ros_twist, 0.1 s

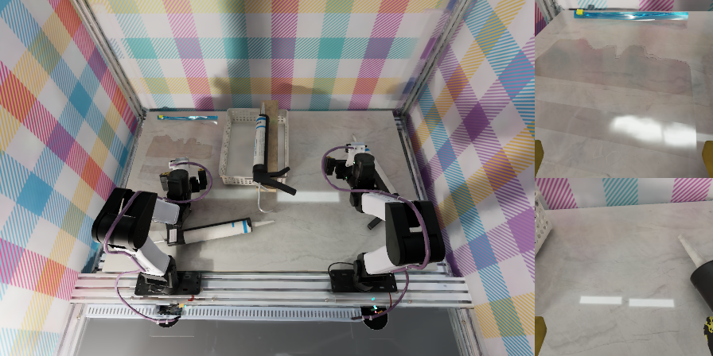R 395 -281 120, 89 7 -45, 4 -100 -8, 100. L 378 292 72, 88 17 -44, 16 -98 -7, 100. Camera -189 -9 980, 51 0 -86, -1 -100 -1

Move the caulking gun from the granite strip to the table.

right_twist: {linear: {x: 0.021, y: 0.112, z: 0.036}, angular: {x: 0.03, y: 0.33, z: -0.02}}
right_gripper: {position: 0.100}
left_twist: {linear: {x: 0.000, y: 0.000, z: 0.000}, angular: {x: 0.00, y: 0.00, z: 0.00}}
left_gripper: {position: 0.100}
